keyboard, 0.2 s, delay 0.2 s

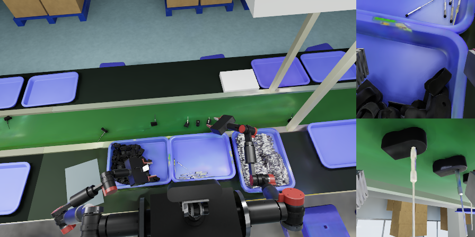R 199 1277 749, -48 68 56, -72 7 -69, 70. L -184 1211 396, 63 71 32, 34 12 -93, 70. Camera 1347, -2 85 52, 100 3 0

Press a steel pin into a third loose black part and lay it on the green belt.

R> d3 r6 s3 L> r3 s1 x1
